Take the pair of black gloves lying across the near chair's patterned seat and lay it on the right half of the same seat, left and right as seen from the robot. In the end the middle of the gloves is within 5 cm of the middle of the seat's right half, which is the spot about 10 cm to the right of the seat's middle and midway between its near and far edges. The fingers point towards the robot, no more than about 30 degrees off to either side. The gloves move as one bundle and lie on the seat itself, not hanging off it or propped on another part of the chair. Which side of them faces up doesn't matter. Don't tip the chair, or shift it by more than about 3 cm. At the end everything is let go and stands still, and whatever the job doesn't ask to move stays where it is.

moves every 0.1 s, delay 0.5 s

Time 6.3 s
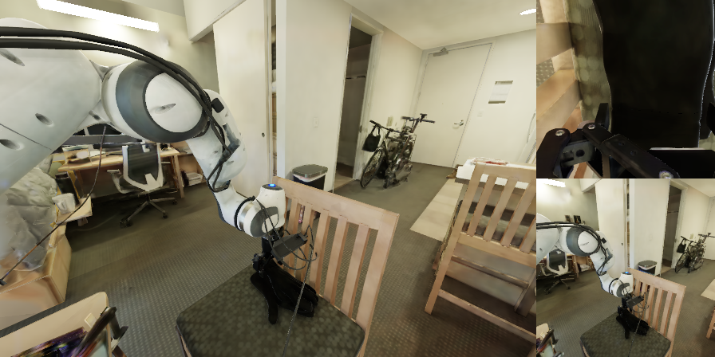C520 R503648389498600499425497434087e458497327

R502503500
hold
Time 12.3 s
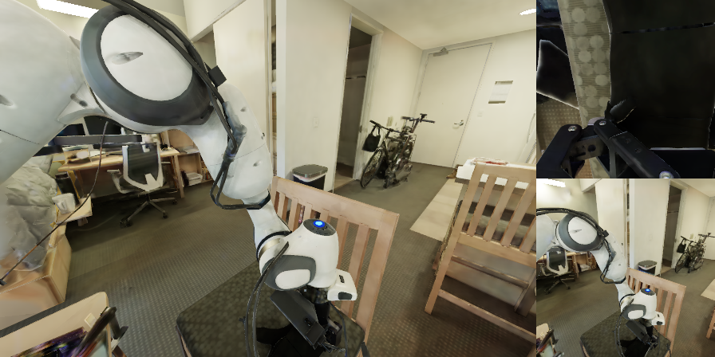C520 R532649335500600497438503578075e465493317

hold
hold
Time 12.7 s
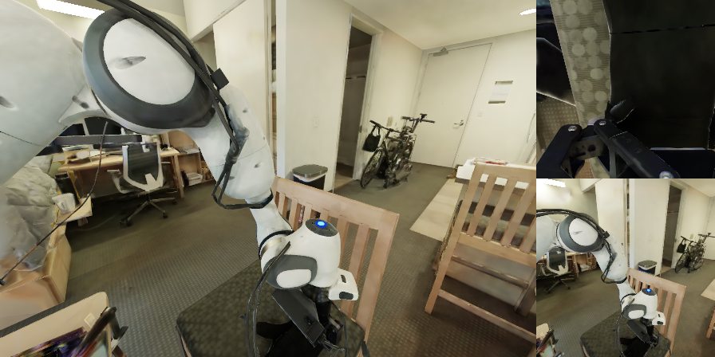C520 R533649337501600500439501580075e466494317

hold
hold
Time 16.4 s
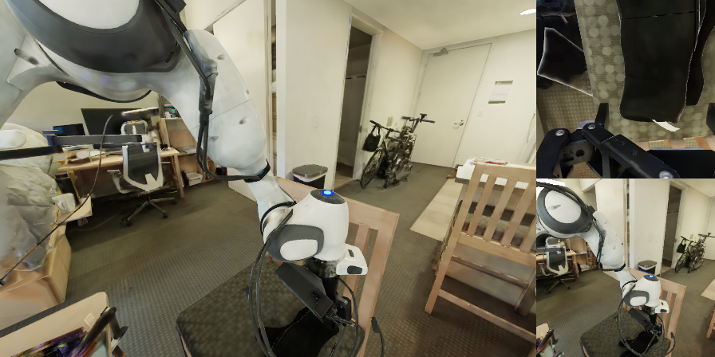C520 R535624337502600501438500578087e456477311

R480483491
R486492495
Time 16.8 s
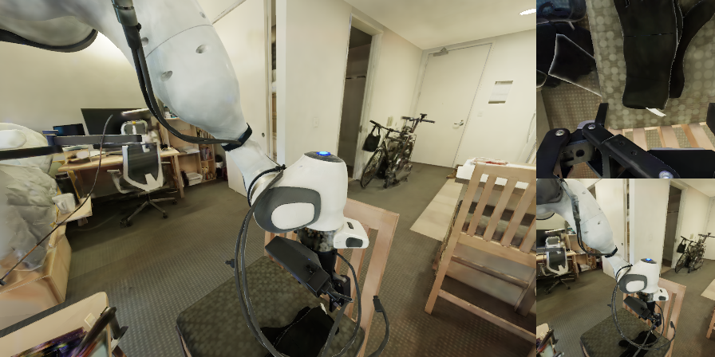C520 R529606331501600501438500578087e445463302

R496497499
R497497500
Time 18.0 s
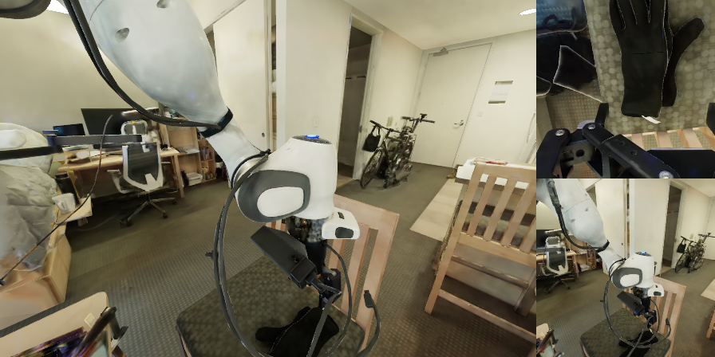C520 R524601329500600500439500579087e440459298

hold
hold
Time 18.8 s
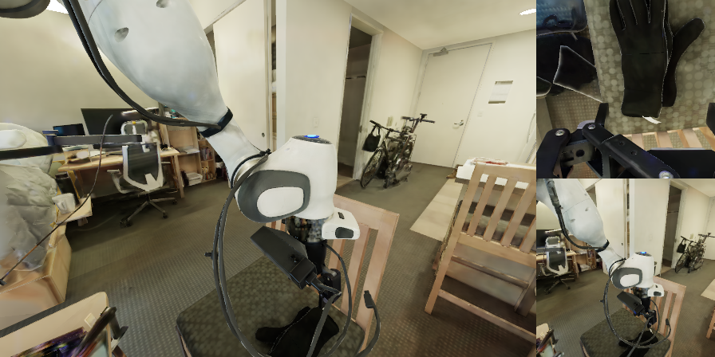C520 R524601329500600500439500579087e440459298

done
